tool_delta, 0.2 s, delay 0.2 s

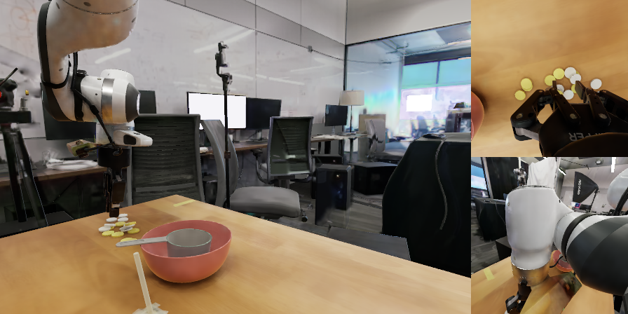R -319 228 692, -9 99 -6, -57 0 82, 39. Camera 285, 0 14 99, 100 2 0

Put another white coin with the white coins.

R493523519500503501499
